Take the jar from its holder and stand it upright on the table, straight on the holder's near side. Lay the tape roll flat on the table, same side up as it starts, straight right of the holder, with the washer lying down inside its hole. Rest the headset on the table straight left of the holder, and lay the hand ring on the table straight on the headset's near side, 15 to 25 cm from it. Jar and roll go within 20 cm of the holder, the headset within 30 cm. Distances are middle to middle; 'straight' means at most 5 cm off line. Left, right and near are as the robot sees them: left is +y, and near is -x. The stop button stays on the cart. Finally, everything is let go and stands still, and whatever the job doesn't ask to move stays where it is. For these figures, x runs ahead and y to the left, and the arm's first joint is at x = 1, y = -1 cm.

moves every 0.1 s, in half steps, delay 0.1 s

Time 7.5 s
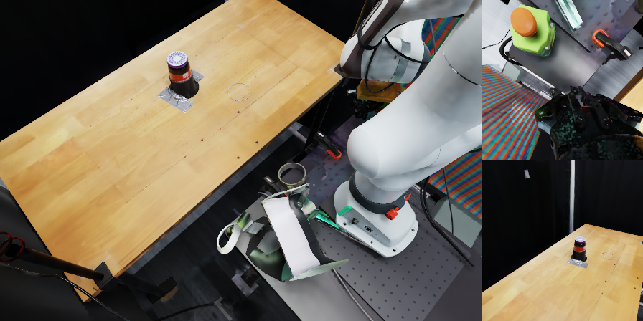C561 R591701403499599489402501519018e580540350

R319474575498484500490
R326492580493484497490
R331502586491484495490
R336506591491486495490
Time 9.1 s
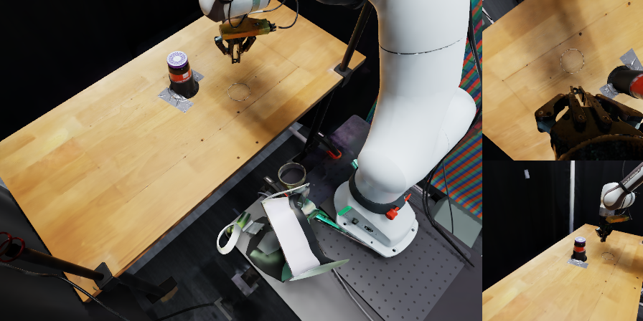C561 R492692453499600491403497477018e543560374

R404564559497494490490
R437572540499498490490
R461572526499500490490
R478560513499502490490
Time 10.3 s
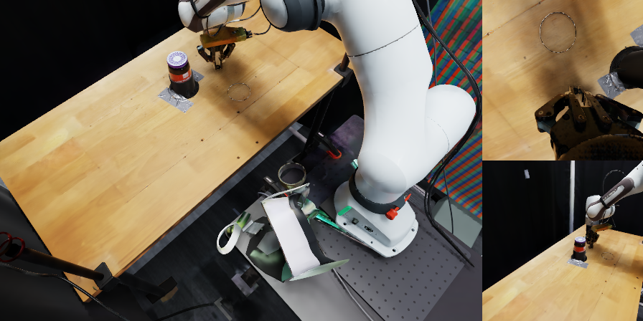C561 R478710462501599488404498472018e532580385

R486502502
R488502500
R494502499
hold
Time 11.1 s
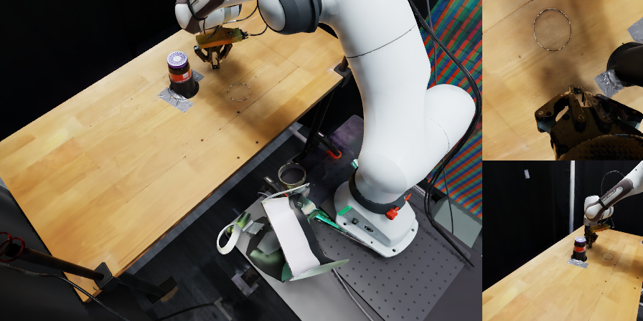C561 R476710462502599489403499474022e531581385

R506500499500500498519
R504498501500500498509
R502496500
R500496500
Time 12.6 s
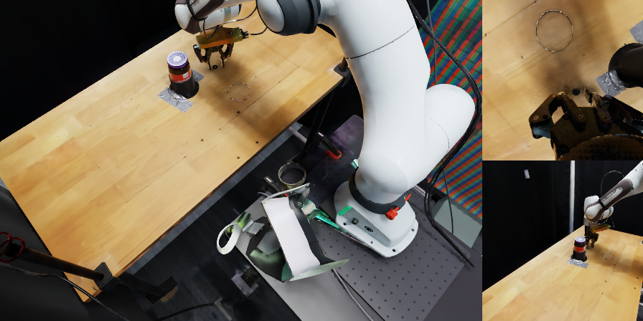C561 R477710462504599489404501474046e531581384

R525406462496488499488
R549392422493478497488
R578416369491466495491
R598446332487458496500
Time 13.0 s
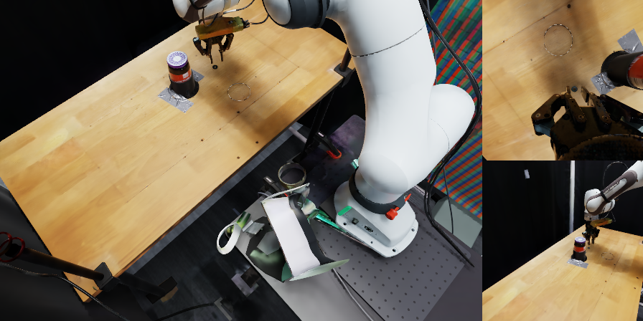C561 R479699459506599488405502470033e534574381

R613470305487454496500
R618482297487452496500
R616486299488450498500
R612484301490450499500
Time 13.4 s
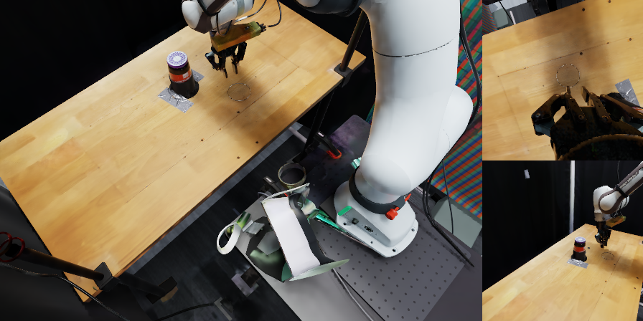C561 R493695436514597482412504452033e540560371

R611482306490450501500
R609480308490450503500
R609480310490450503500
R608480314490450503500
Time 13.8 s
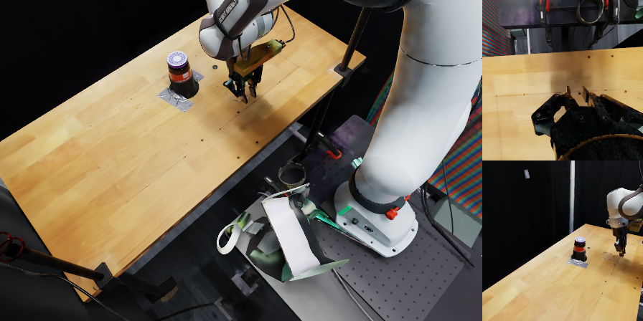C561 R508694409523595478425502434033e549549359

R609486318492452503500
R607490320495454505500
R600500340497464507500
R594506355499472508500
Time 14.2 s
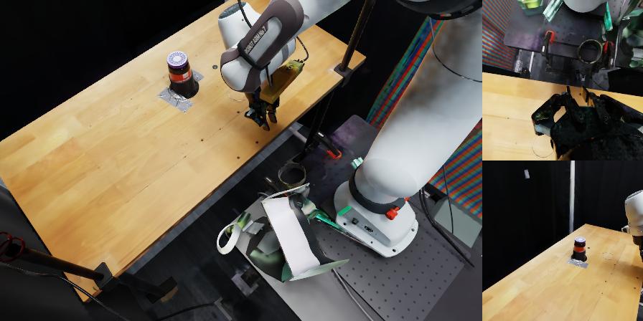C561 R523693383531592476440499420033e559541347

R577510390501482510500
R560512416504488512500
R535508450504492512500
R518504473503494510500
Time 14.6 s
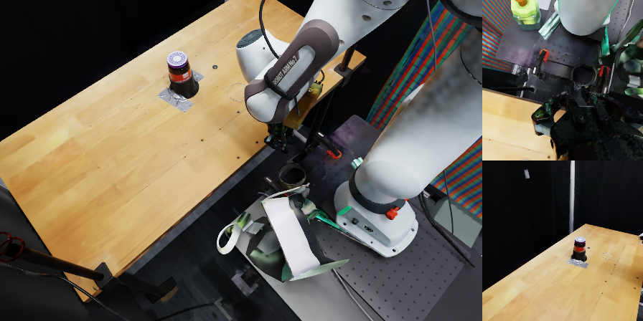C561 R534694367533592477446498416033e568538339

R504500485503496510500
R499500492503496510500
R497502492503496510500
R499502492501496508500
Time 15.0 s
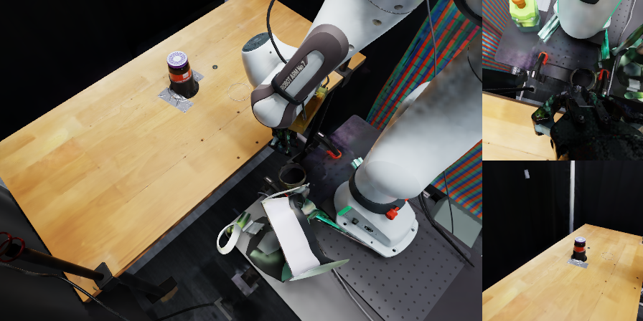C561 R535694366532592478447499416033e570538337

R501500492501496506500
R501500494501496506500
hold
hold
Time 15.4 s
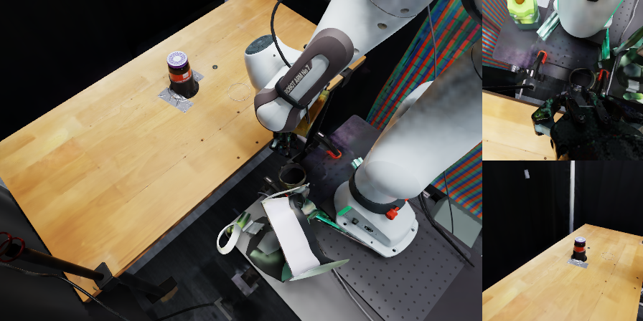C561 R535695365529593480448498414033e571538335

hold
hold
hold
hold
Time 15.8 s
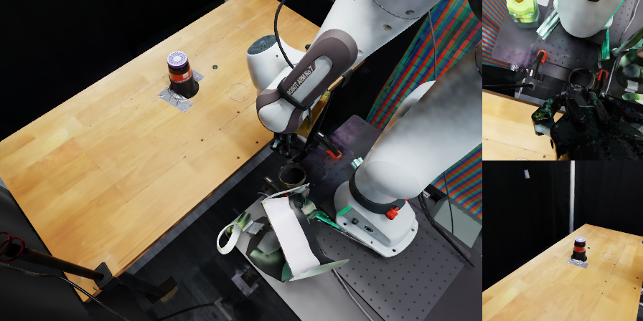C561 R535695364528594480449497414033e573538334

hold
hold
hold
hold
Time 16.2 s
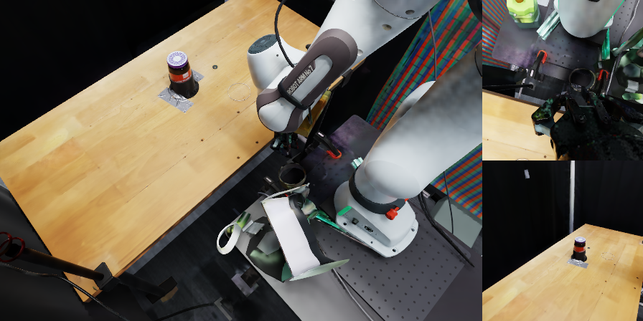C561 R535695365528594480449497414033e572538334

R510520497500500498500
R521540493499500496500
R530556487
R534564487501500494500
R531556489
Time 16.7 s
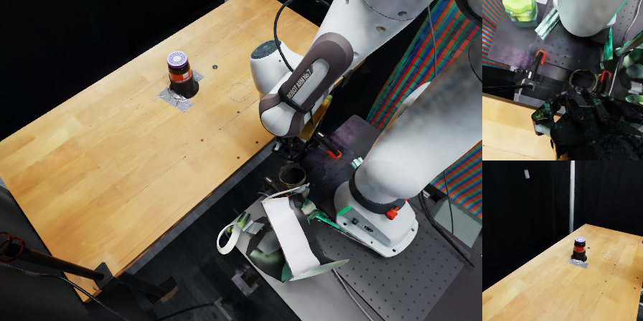C561 R537699364528594480448497415033e569538337

R525550492
R518542495
R514536496
R514530498
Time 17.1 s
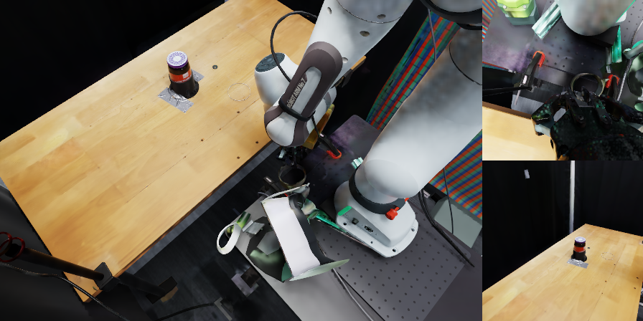C561 R540705362529593480449497414033e563540342

R512524498
R512522498
R510522499
R512522498
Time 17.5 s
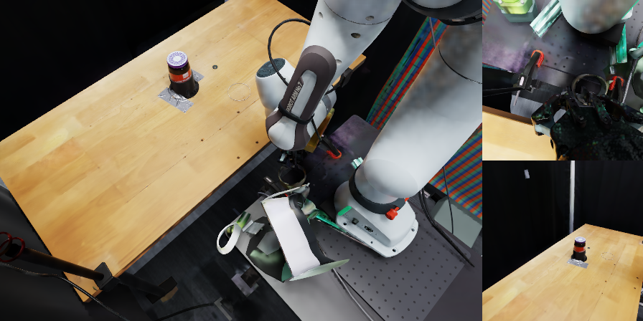C561 R541709362529593480449497414033e559541346

R510520499
R510514499
R508510499
R506506501
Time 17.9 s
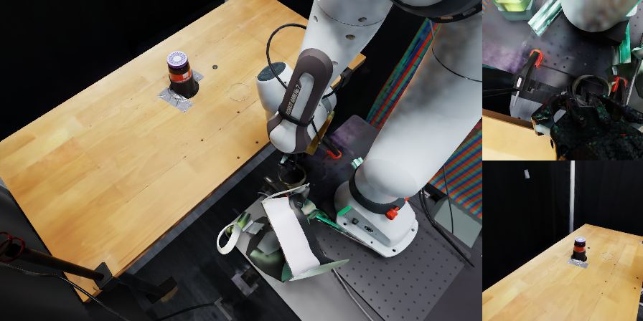C561 R542711361530593480449497414033e557542348

R504504501
R505504503
R504504501
R504502501502502498466
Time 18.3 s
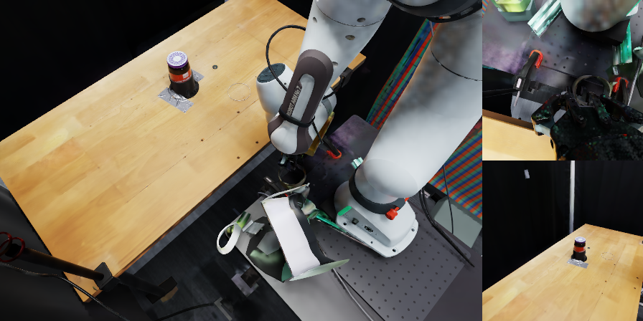C561 R542711361530593480449498414033e557542348

R504502501502502500466
R502500502500502500470
R502500502500500500480
R502500500500500500490
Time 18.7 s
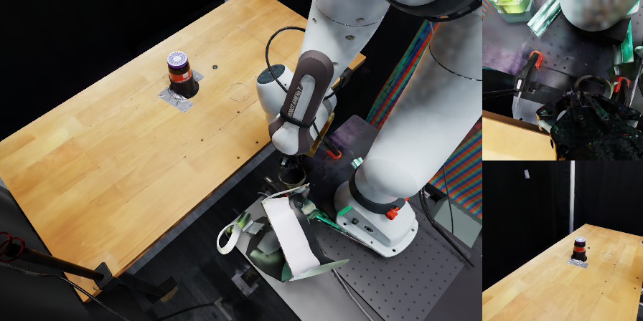C561 R543711361531593481448499415007e556543348

R500500500
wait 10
R493466509
R487434518
R464402558502504502497
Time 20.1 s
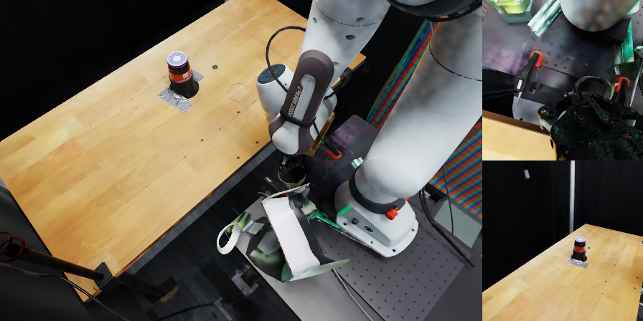C561 R543711361531593481448500415004e558542347

R443378595505508503497
R423396633507516505497
R414424656507520507497
R414456668505524505497
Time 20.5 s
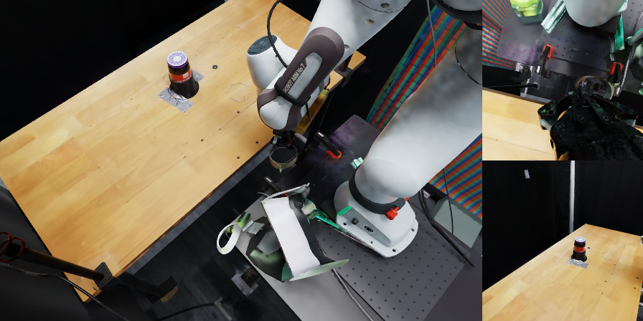C561 R534698375528595484444503417004e566539342

R415480674505526503497
R413494675502526500497
R409504675502528500497
R402506674502528500497
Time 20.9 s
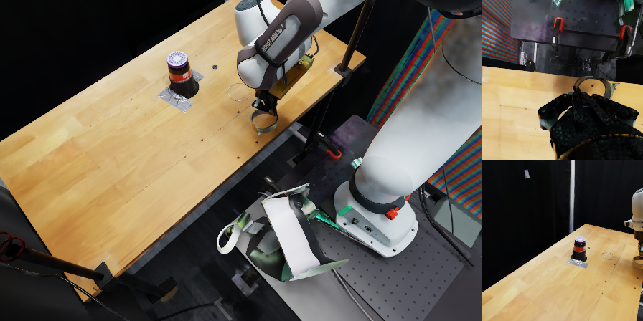C561 R522692400521597488434505425004e562541348

R398506673502530500497
R396504673502530502497
R394502673502532502497
R394502675503532504497
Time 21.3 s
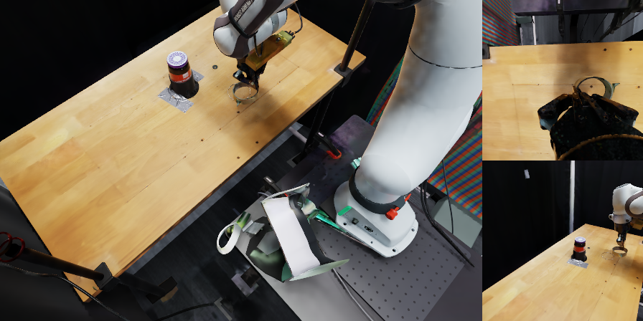C561 R509691426518598491425508434004e551549361

R394502675503532504497
R397508665503528504497
R401512654501526504497
R413538626499522504497
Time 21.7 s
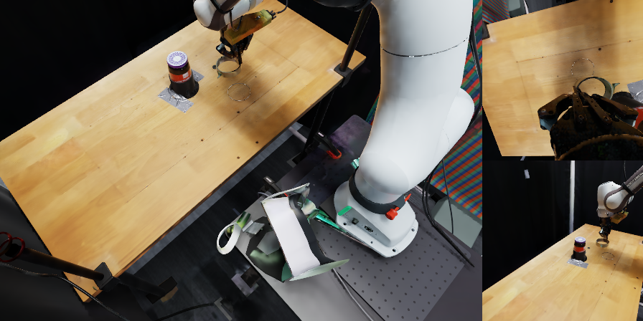C561 R496690451515599495417509445004e542559372

R425560606498520502497
R445572569496514503497
R461576540494510503497
R472564518492508503497
